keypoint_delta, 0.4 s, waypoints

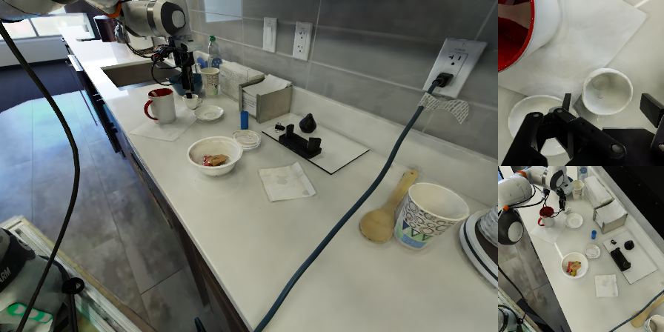R -245 344 905, 1 100 -3, -11 3 99, 81. Camera 404, 0 63 78, 100 1 0

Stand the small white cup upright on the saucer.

R498521499495503510500498501
